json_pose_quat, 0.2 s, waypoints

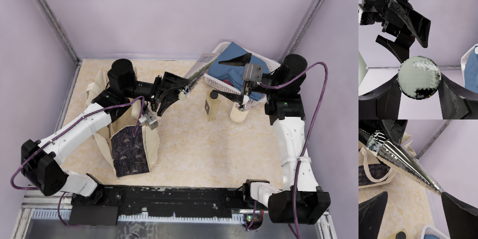R 289 -149 425, 21 98 1, 80 -18 57, 83. L 258 -44 404, -20 -98 -1, 1 1 -100, 49. Camera -159 -41 965, 48 2 -88, 2 -100 -1
{"right": {"position": [0.289, -0.149, 0.425], "rotation": [0.259, -0.390, -0.587, -0.660], "gripper": 0.083}, "left": {"position": [0.258, -0.044, 0.404], "rotation": [0.066, -0.075, -0.706, 0.701], "gripper": 0.049}}

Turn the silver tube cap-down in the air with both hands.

{"right": {"position": [0.283, -0.148, 0.414], "rotation": [0.442, -0.547, -0.447, -0.552]}, "left": {"rotation": [0.069, -0.079, -0.705, 0.701], "gripper": 0.005}}
